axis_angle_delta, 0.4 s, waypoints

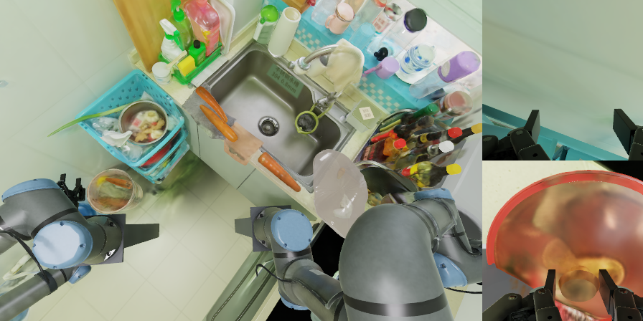R -57 -758 983, 13 -11 -99, 23 97 -8, 42. L 264 531 624, 99 6 -11, 8 35 93, 71. Camera 34 -57 1748, 25 -15 -96, -6 -99 14

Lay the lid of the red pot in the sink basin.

right position: -0.7 0.4 2.5; rotation: -1.00 -0.09 -0.02 0.3; gripper: 0.2
left position: 0.0 0.0 0.0; gripper: 7.0
